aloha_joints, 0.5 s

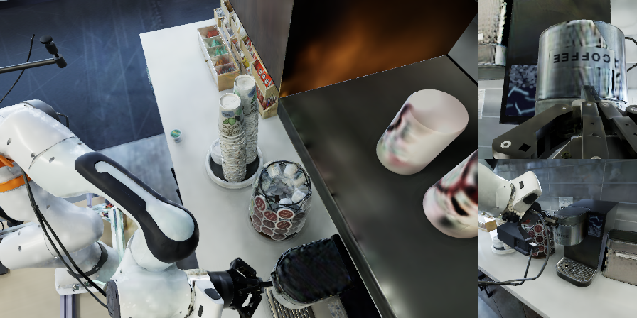R joints -85 -31 44 -139 89 136 -92, 509 -285 300, 82 -9 -56, 9 100 -2, 0. Camera 420 -375 1054, 14 50 -86, 96 -28 -1
[-1.479, -0.546, 0.766, -2.419, 1.550, 2.378, -1.602, 0.00]

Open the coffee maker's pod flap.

[-1.495, -0.526, 0.765, -2.363, 1.504, 2.359, -1.536, 0.00]
